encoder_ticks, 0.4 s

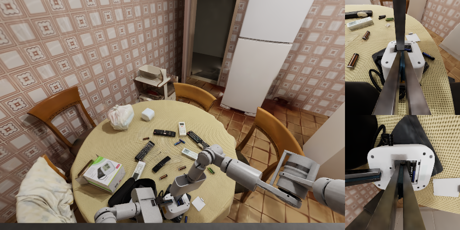R joints -49 95 31 -47 52 71 15, 343 -28 61, -13 31 -94, 39 -86 -34, 0. L joints -78 -88 144 -93 -8 33 20, 318 15 76, 33 -73 -60, -91 -41 0, 0. Torso joints 425. Base. Camera 56 -1 879, 75 0 -66, 0 -100 0
1488,3130,2404,1513,2637,2851,2215,0,1161,1051,3689,991,1960,2418,2279,0,425,0,0,2048

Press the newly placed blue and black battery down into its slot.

1486,3134,2406,1526,2637,2843,2206,0,1161,1051,3689,991,1960,2418,2279,0,425,0,0,2048
